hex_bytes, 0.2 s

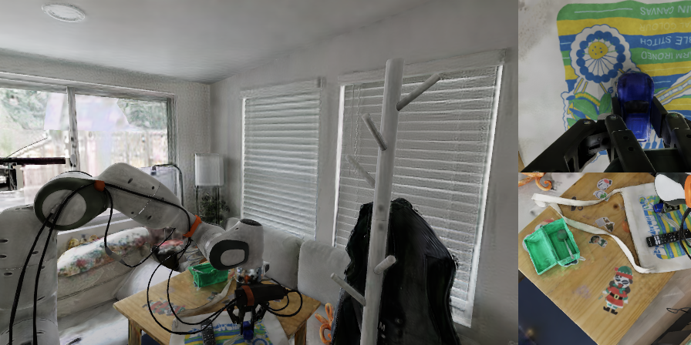R -26 594 799, -2 100 -1, -96 -2 -28, 31. Camera 621, 0 13 99, 100 -2 0

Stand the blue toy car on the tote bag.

7FF7F88017FC7F57FD6D0
